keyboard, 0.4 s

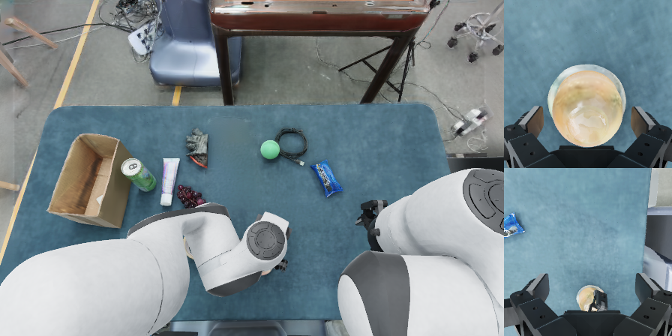R 224 562 69, 0 100 1, 0 1 -100, 85. L 29 828 71, 0 100 -1, 91 -1 -42, 85. Camera 870, 1 92 39, 100 -1 0

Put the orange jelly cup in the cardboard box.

L> f13 x40
